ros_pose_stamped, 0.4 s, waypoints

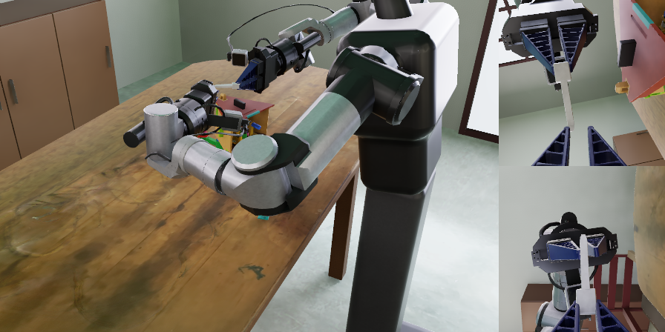R 363 59 290, 18 98 -6, 8 -7 -99, 13. L 384 132 284, 11 -99 -9, 14 10 -98, 15. Camera -241 1130 788, 40 -76 -51, -88 -47 0
right_pose: {position: {x: 0.3634, y: 0.0590, z: 0.2901}, orientation: {x: -0.726, y: 0.035, z: -0.094, w: 0.680}}
right_gripper: {position: 0.0131}
left_pose: {position: {x: 0.3843, y: 0.1324, z: 0.2844}, orientation: {x: 0.016, y: 0.737, z: -0.670, w: 0.090}}
left_gripper: {position: 0.0153}

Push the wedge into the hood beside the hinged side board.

right_pose: {position: {x: 0.3604, y: 0.0301, z: 0.2883}, orientation: {x: -0.769, y: -0.061, z: -0.178, w: 0.611}}
right_gripper: {position: 0.0000}
left_pose: {position: {x: 0.3942, y: 0.1157, z: 0.2830}, orientation: {x: 0.127, y: 0.774, z: -0.600, w: 0.155}}
left_gripper: {position: 0.0157}
